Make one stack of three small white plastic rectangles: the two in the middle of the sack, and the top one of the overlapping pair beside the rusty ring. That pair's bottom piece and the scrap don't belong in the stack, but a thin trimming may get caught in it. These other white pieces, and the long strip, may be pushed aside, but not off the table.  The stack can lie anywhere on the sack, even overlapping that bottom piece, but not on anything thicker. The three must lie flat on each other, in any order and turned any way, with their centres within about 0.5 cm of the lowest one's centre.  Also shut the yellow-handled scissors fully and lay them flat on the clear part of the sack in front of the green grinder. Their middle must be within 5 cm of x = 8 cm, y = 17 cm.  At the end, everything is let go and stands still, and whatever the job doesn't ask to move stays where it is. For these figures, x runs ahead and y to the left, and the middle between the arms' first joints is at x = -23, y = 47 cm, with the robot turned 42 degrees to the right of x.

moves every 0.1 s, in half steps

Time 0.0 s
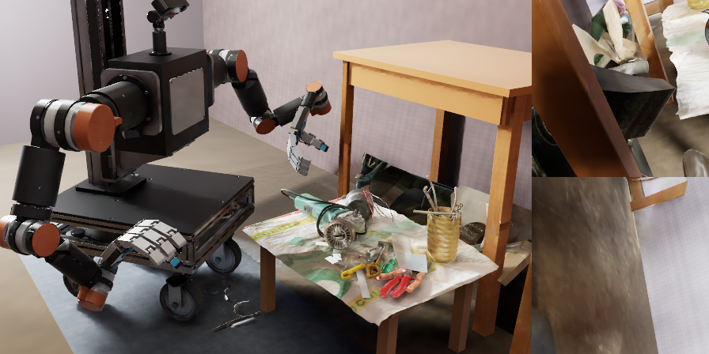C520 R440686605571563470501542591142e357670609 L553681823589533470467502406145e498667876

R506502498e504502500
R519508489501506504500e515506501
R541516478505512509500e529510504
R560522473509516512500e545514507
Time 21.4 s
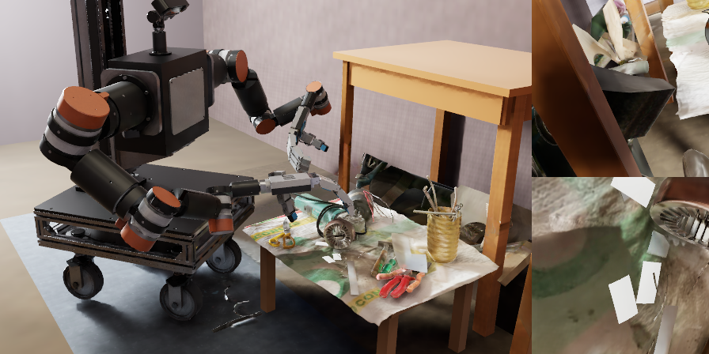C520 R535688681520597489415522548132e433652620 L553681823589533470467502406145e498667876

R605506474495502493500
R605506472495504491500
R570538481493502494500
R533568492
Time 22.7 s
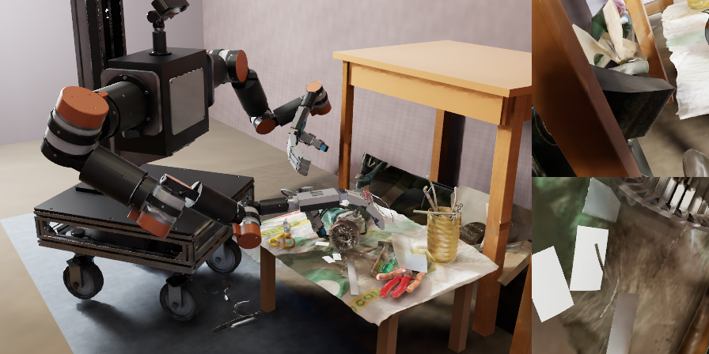C520 R554698676523597488417526549134e439650636 L553681823589533470467502406145e498667876

R507526502493498498500
R503526503
R499524503
R500518500
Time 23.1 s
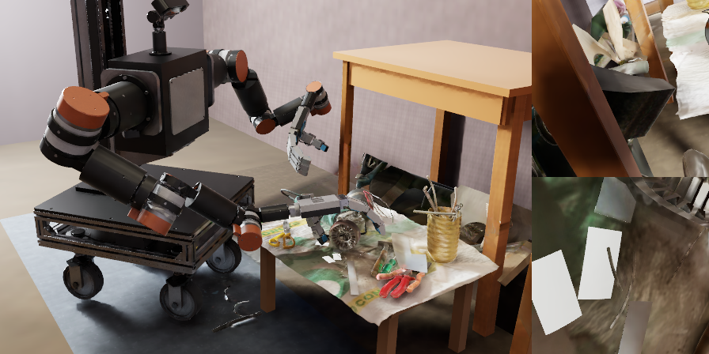C520 R555704676524596486417528548134e437652642 L553681823589533470467502406145e498667876

R500514500
R498508501
hold
R497496497
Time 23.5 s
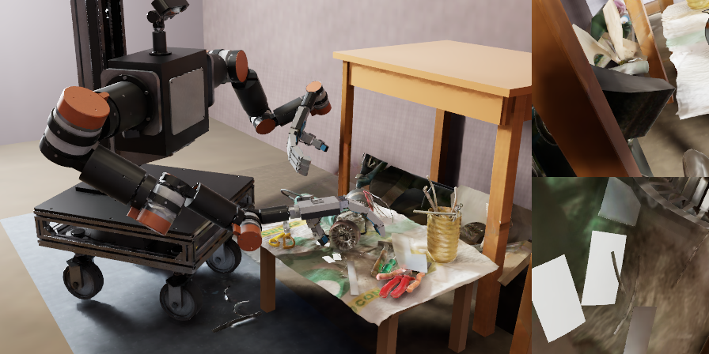C520 R555704676524596486417528548133e437653645 L553681823589533470467502406145e498667876

R497496499
Re498502511
Re499502513
hold
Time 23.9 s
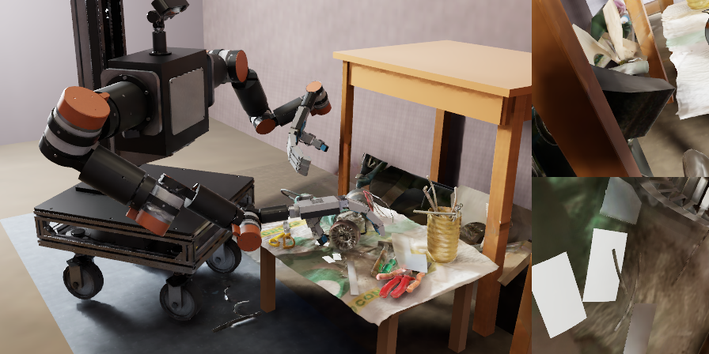C520 R555704676524596486417528548134e436653644 L553681823589533470467502406145e498667876

hold
hold
hold
hold
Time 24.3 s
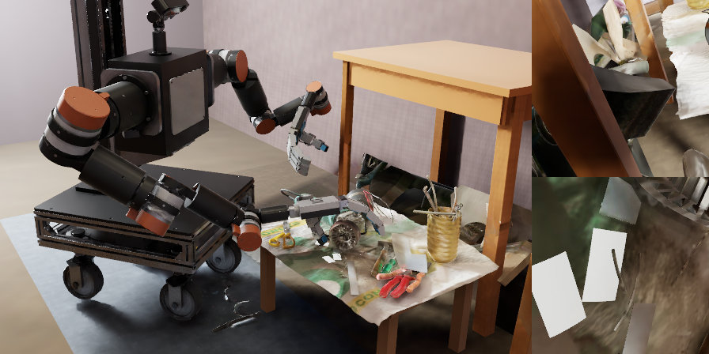C520 R555704676524596486417528548134e436653644 L553681823589533470467502406145e498667876

R496502482500508500500
R492502467500516500500
R488502462503520501500
R486504456503522501500
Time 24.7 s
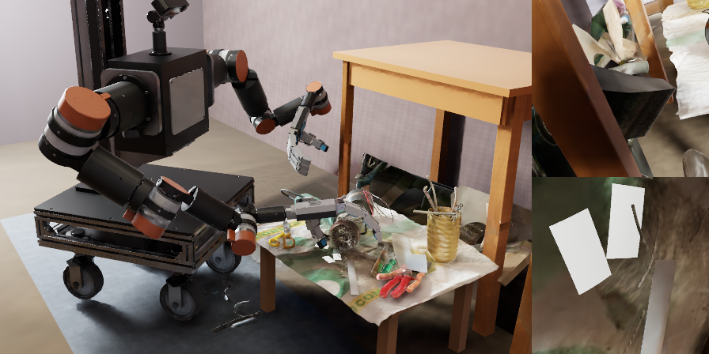C520 R553704668522596483424528558134e434655642 L553681823589533470467502406145e498667876

R480504458502522499500
R475502462502522499500
R472502465503522501500
R470502466500522500500
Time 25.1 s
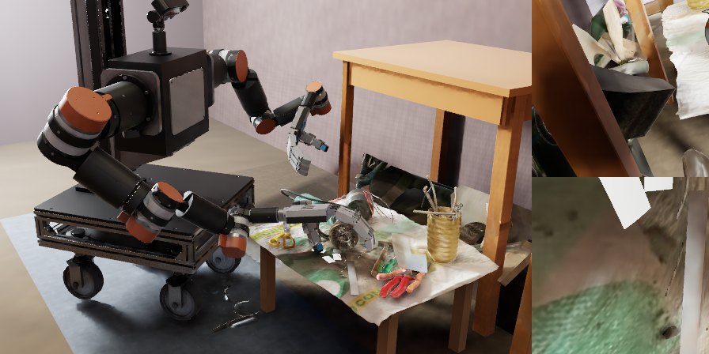C520 R547704660519596479435528571134e431658640 L553681823589533470467502406145e498667876

R470502466502522499500e494506489
R470502466503520501500e498504490
R470500466498520501500
R470502466502522499500
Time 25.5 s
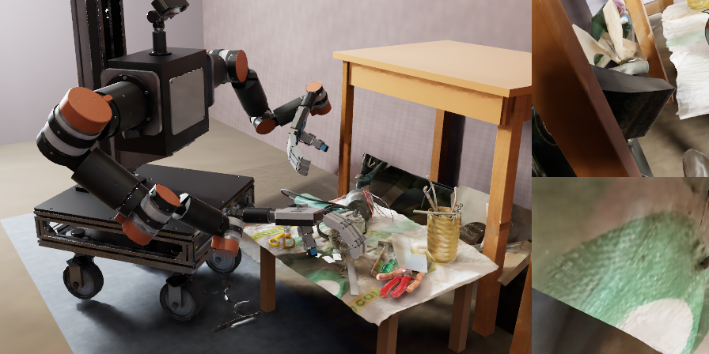C520 R540704651515596476448528581134e429660639 L553681823589533470467502406145e498667876

R474502471502520499500
R477500472500518500500
R486490486500510500500e506496487
R497480497e512490476
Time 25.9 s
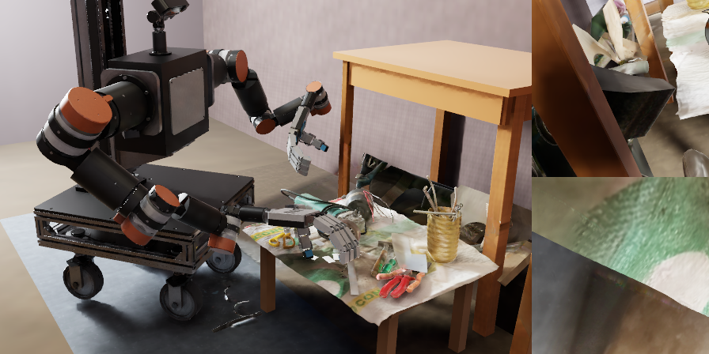C520 R536703647512596475457528586134e429660638 L553681823589533470467502406145e498667876

R497482492500486500500
R493490486500474500500
R490496474500468500500
R488500473500462500500
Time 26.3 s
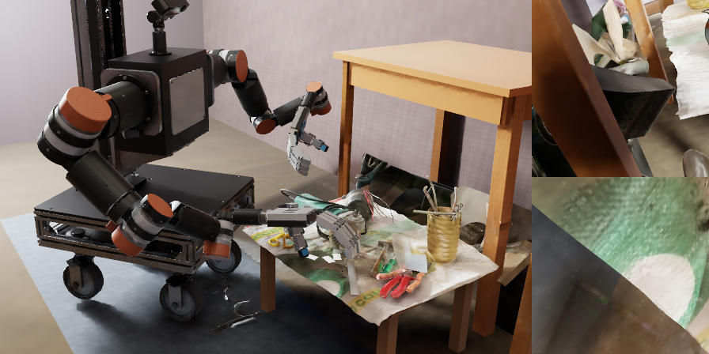C520 R535701645518596479439527574134e427659620 L553681823589533470467502406145e498667876

R490500474498474501500
R494500479498484501500
R497500492500492500500
R498500494
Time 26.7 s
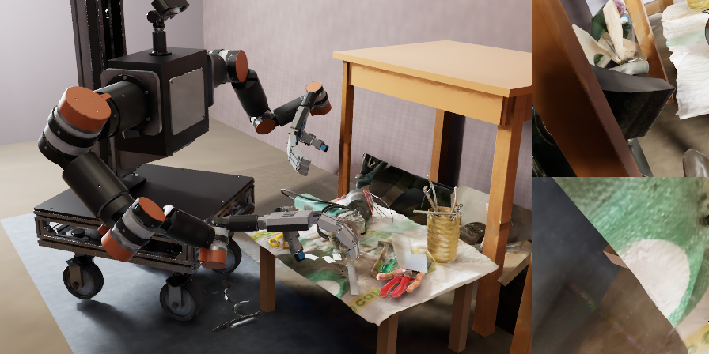C520 R533702642519596481431527567134e424657609 L553681823589533470467502406145e498667876

R500498500
hold
hold
R509500512500492500500
R517500522500484500500
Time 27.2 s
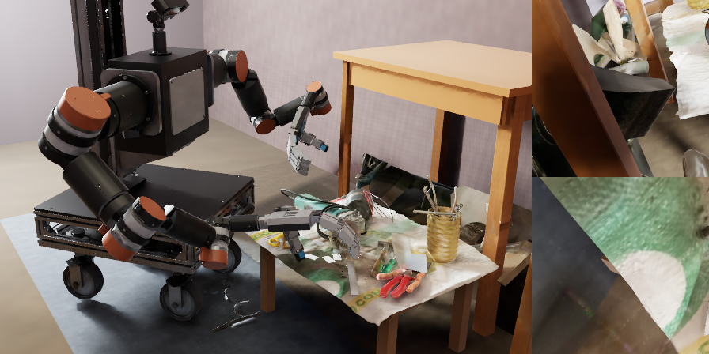C520 R535702644520596482428527564134e425655609 L553681823589533470467502406145e498667876

R526496535499476498500
R534496547499468498500
R539496547497466499500
R538496546497468499500
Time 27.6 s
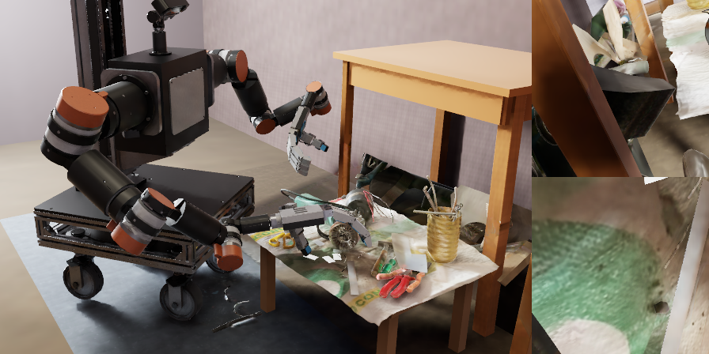C520 R542701655524596489415527545135e431650609 L553681823589533470467502406145e498667876

R523508528497480499500
R512518508496492500500
R504518505
R501514502e492516512
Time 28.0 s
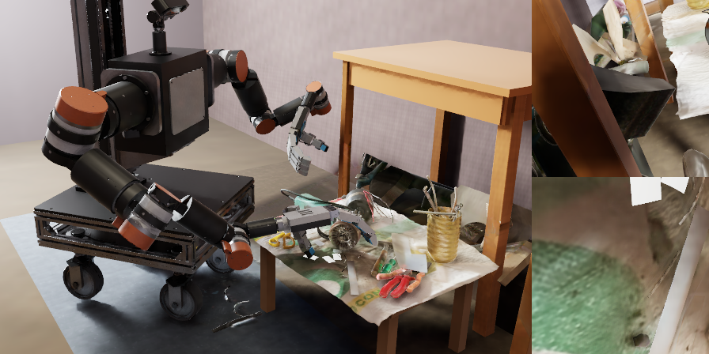C520 R544704658526596489412528538135e434648612 L553681823589533470467502406145e498667876

R500508500e489514506
hold
R498504501
hold
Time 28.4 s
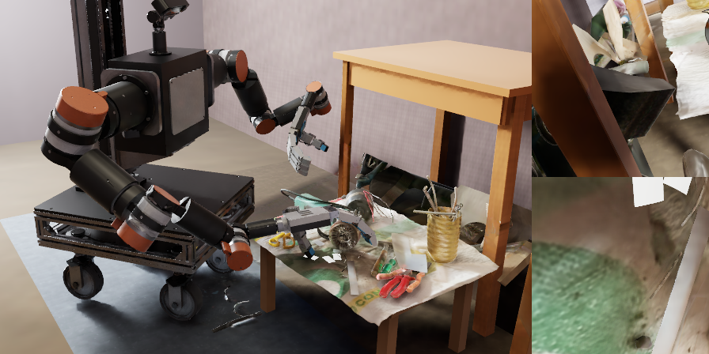C520 R544705658526596489412528538134e433650613 L553681823589533470467502406145e498667876

R498496501
R498496501
hold
hold
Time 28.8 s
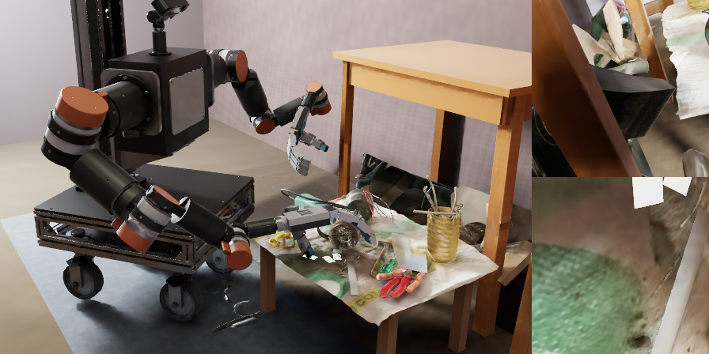C520 R544704658525596489412528538135e433650612 L553681823589533470467502406145e498667876

hold
R499500496500508500500
R495500493500516500500
R492502496503520501500
R492502496503522501500
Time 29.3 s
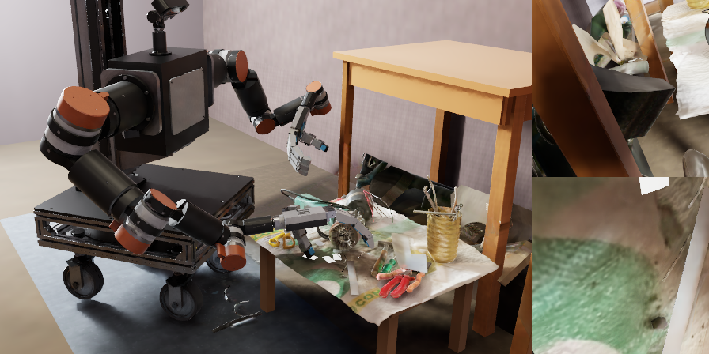C520 R543704656524596485418528549135e431654615 L553681823589533470467502406145e498667876

R491502499502522499500
R492502496502522499500
R492502496503522501500
R493500498503522501500
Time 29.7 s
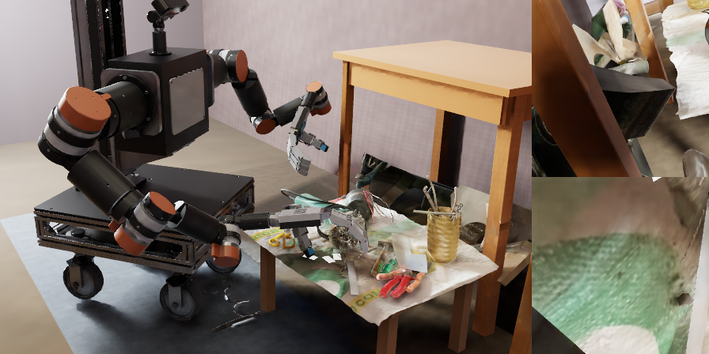C520 R542704654521596481428528564135e429658622 L553681823589533470467502406145e498667876

R493500498502522499500
R492502496500522500500
R492502496500522500500
R492500496502522499500
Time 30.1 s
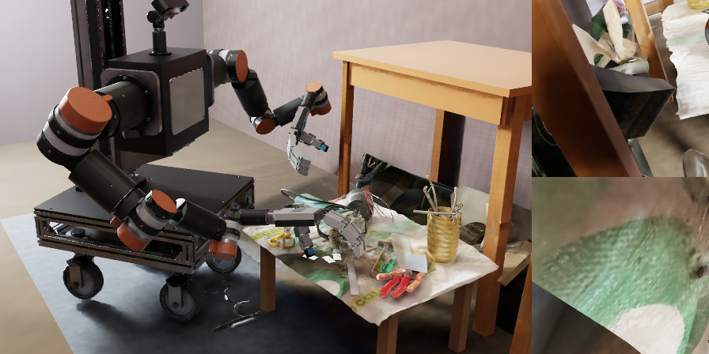C520 R540704652517596478441528575135e428661631 L553681823589533470467502406145e498667876

R493502498501518502500
R496500500500514500500
R497486499502504499500
R496474500
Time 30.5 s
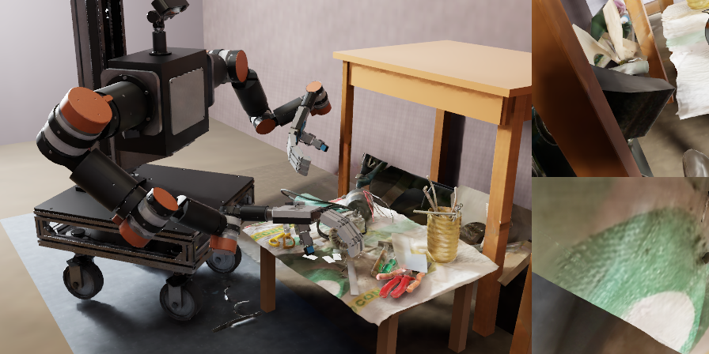C520 R539702652515596477446527580135e428661634 L553681823589533470467502406145e498667876

R486484480500484500500
R477498466500468500500e479490374
R479502461500476500500e483484396
R486500469497484499500
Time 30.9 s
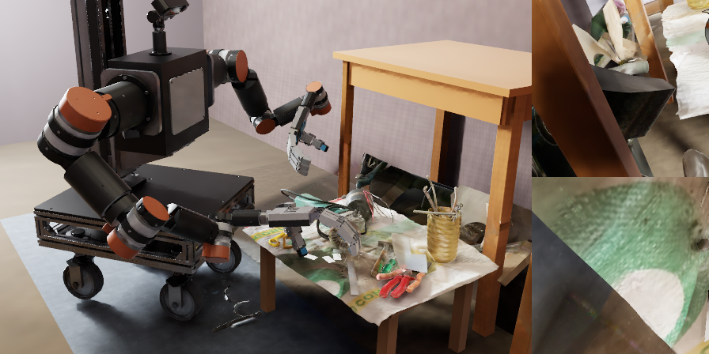C520 R535701647519596481433527569135e425659616 L553681823589533470467502406145e498667876

R493500486498490501500
R498500494
R501500497
hold
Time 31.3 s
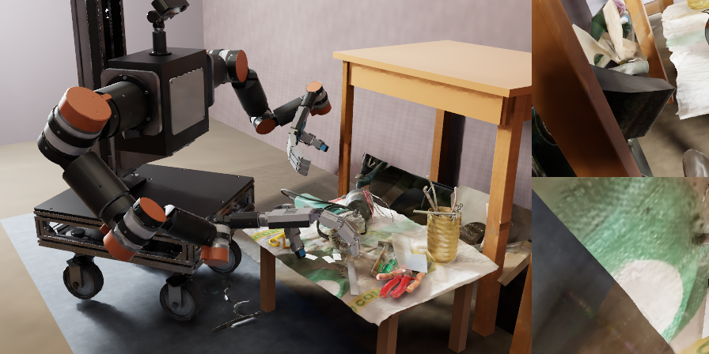C520 R535701645519596481431527567135e424658612 L553681823589533470467502406145e498667876

hold
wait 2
R506500511500494500500
R513500519500486500500
R523498528499476498500
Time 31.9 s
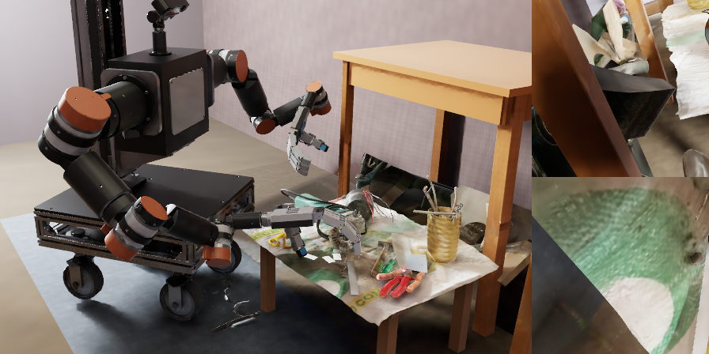C520 R537701649521596483425527561135e426656611 L553681823589533470467502406145e498667876

R530496536499466498500
R534496534498466501500
R533496532497468499500
R520510520497480499500
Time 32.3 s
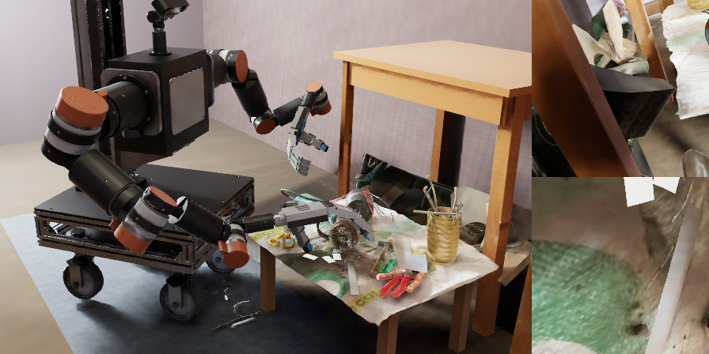C520 R543701657525596489413527541135e432649610 L553681823589533470467502406145e498667876

R510524503496494500500
R503522503
R500516500
R500508500
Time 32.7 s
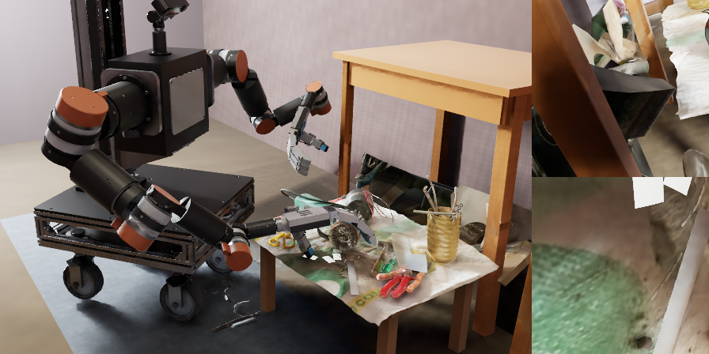C520 R544705658526596489412528539134e433650613 L553681823589533470467502406145e498667876

hold
R500502500e494508502
Re494508500
hold
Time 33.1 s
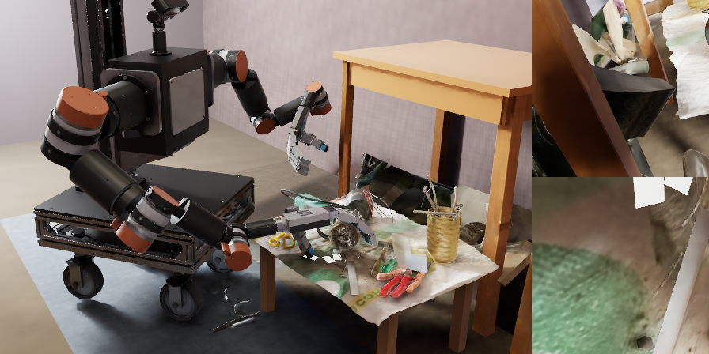C520 R544705658526596489412528539134e432651613 L553681823589533470467502406145e498667876

hold
hold
R497502497500508500500
R495502493500516500500
R492502496503520501500
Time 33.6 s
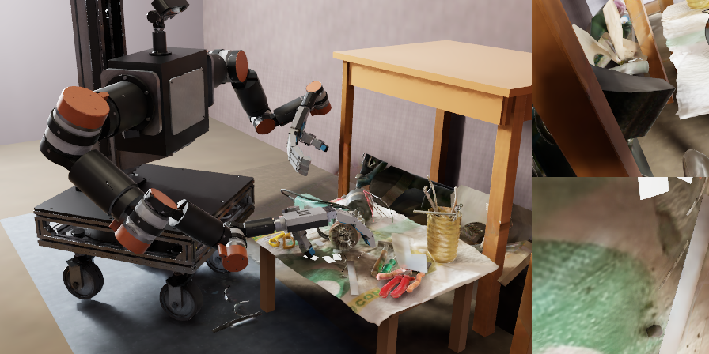C520 R543705656525596486416529546134e431653615 L553681823589533470467502406145e498667876

R492502496503522501500
R493502498503522501500
R492502496501522502500
R492502496503522501500
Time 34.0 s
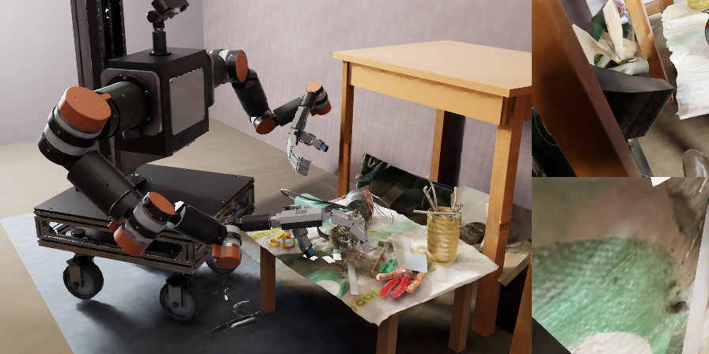C520 R542705655521596482425528560134e428658621 L553681823589533470467502406145e498667876

R493502498502522499500
R493502498500522500500
R493502498501522502500
R492502496502522499500
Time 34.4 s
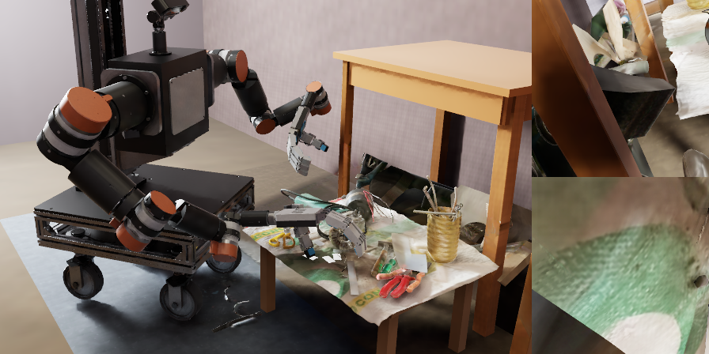C520 R541705653518596478437528573134e428661631 L553681823589533470467502406145e498667876

R494502496502522499500
R495502498501518502500
R496500500500514500500
R497488499500504500500
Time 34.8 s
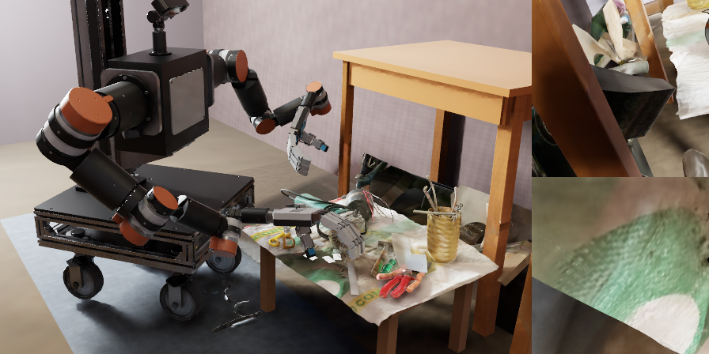C520 R540704652515596477447528580134e428661637 L553681823589533470467502406145e498667876

R495474498
R485484478502484499500
R476498464502468499500e480492367
R478502459498474501500e483484391
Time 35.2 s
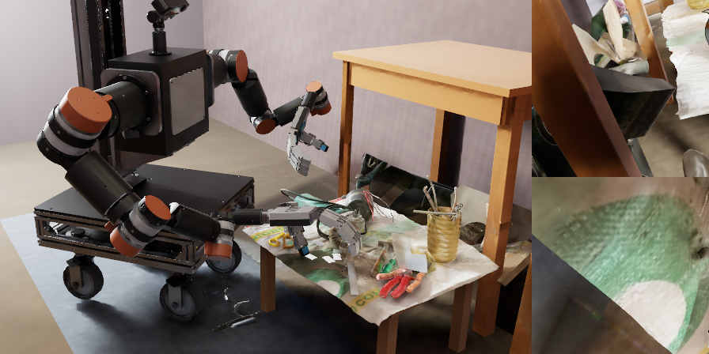C520 R536702648519596480435527571135e425661620 L553681823589533470467502406145e498667876

R484502468498482501500
R492500484500492500500
R499500492
hold
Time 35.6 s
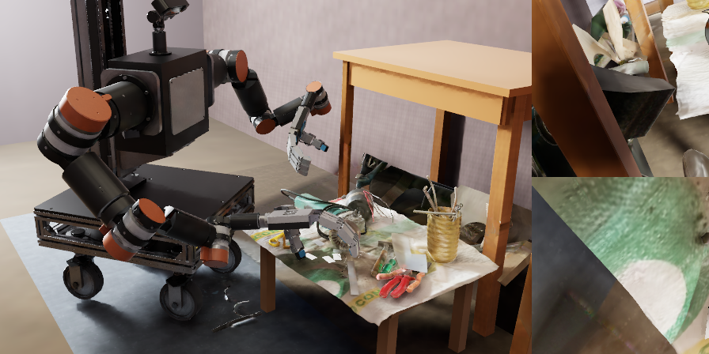C520 R534702645520596481431528567135e424659613 L553681823589533470467502406145e498667876

hold
R509500514500492500500
R521498528500484500500
R532496541500478500500
R541496553500470500500
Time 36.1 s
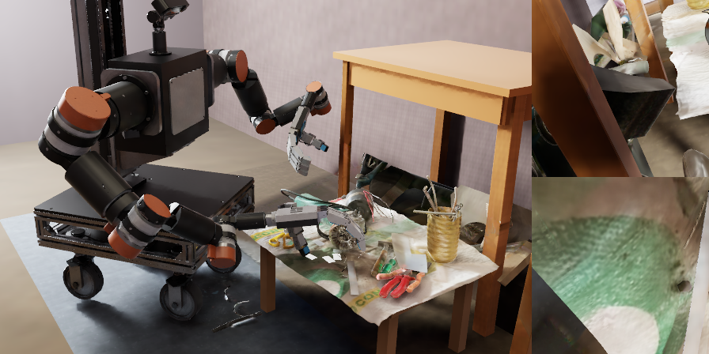C520 R540702654522596485422527556135e427656613 L553681823589533470467502406145e498667876

R530506534497480499500
R516518513496492500500
R507520508
R502514499
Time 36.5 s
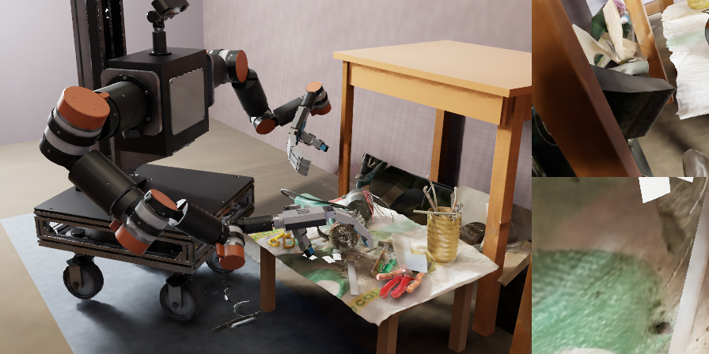C520 R543704657523596486418527550135e431654616 L553681823589533470467502406145e498667876

R500508500
hold
R498502501
hold
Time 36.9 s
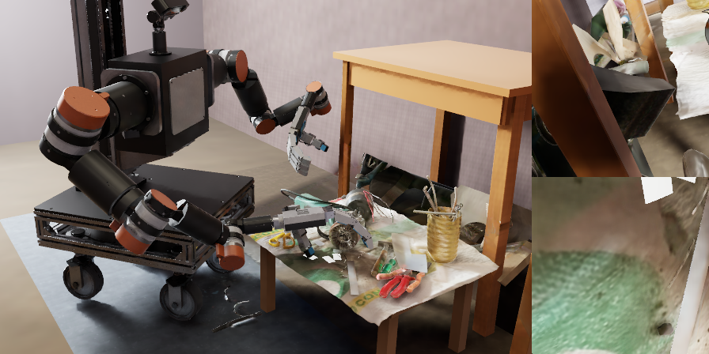C520 R543705657523596485418528550134e431654616 L553681823589533470467502406145e498667876

hold
hold
hold
R499500496500506500500
R496500495500514500500
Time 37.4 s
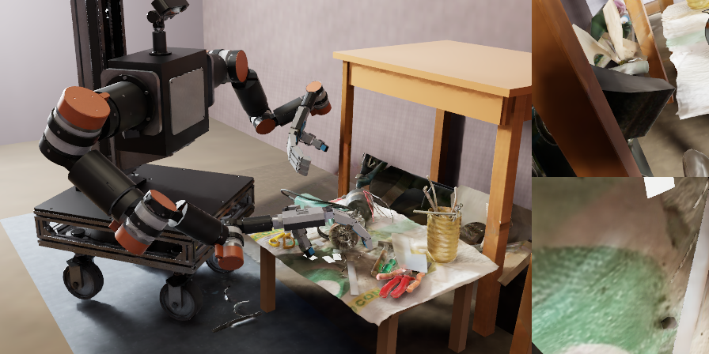C520 R543705656523596484420528553134e430655617 L553681823589533470467502406145e498667876

R494500496502520499500
R494502496502522499500
R493502498500520500500
R493502498500520500500
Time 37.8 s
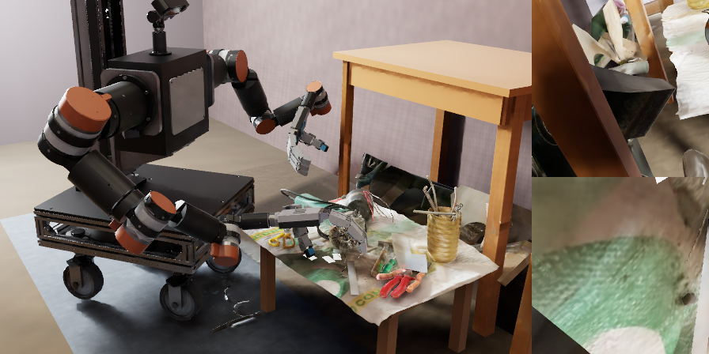C520 R541705655520596480430529566134e429659624 L553681823589533470467502406145e498667876

R495502498503518501500
R495500498503516501500
R496490500500510500500
R499482503
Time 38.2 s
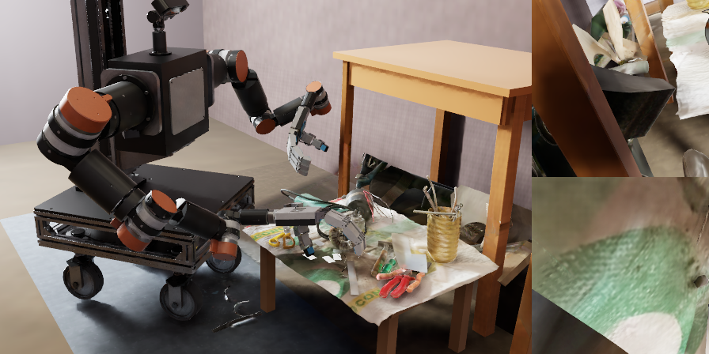C520 R540703654518596479437528572134e428660628 L553681823589533470467502406145e498667876

R487484481502494499500
R470488460502488499500
R471496457500490500500
R476500464500492500500
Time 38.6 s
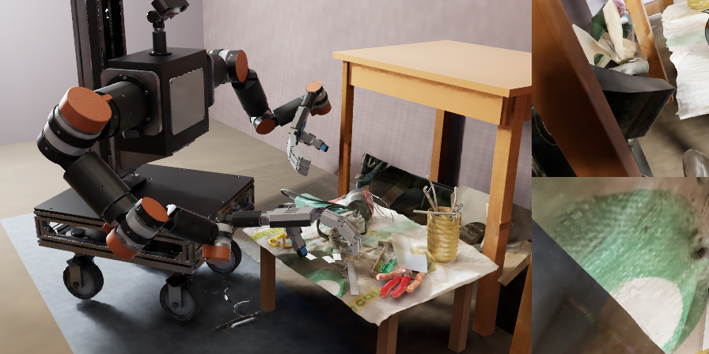C520 R535702648520596481431527567135e424660616 L553681823589533470467502406145e498667876

R487500481
R498500494
hold
hold
R516500503500498500500
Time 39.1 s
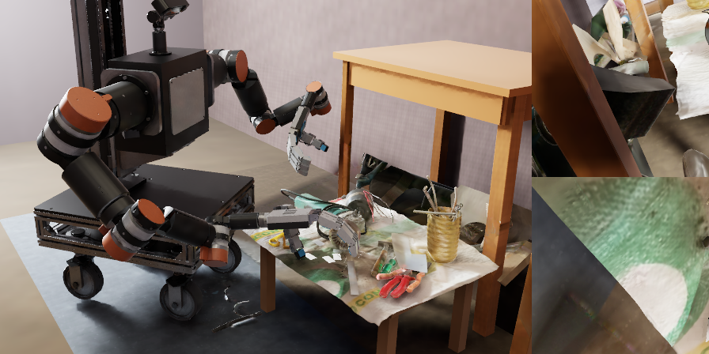C520 R535702646520596481430527567135e424659613 L553681823589533470467502406145e498667876

R533500507500494500500
R556496513497488499500
R574496515497486499500
R576494516497486499500
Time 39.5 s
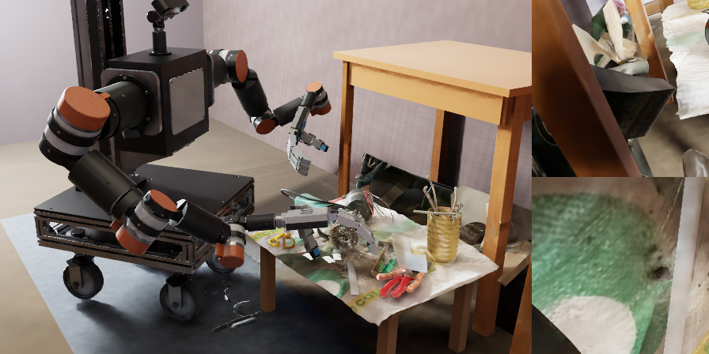C520 R548702649521596484425527560135e431655619 L553681823589533470467502406145e498667876

R575494517497486499500
R546504509497492499500
R518516502
R505520502
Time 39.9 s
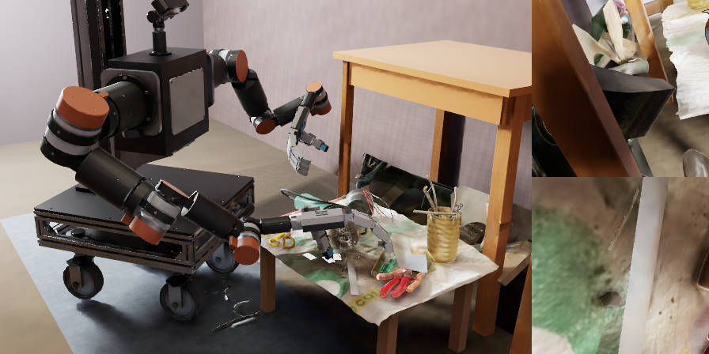C520 R556704651523596484422528556135e436652629 L553681823589533470467502406145e498667876

R501514502
R500506500
hold
R500500500
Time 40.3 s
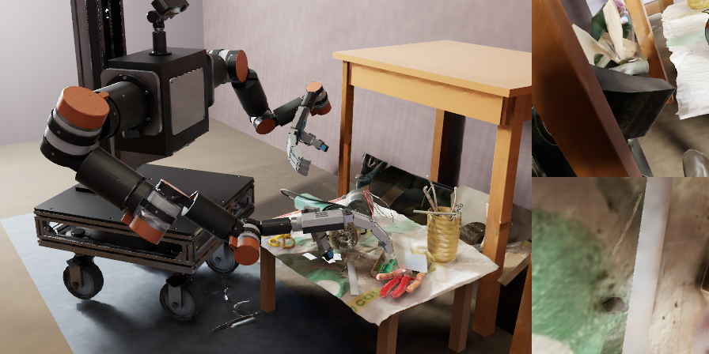C520 R556705651523596484422528556134e436652630 L553681823589533470467502406145e498667876

hold
hold
hold
hold
R494500483500506500500
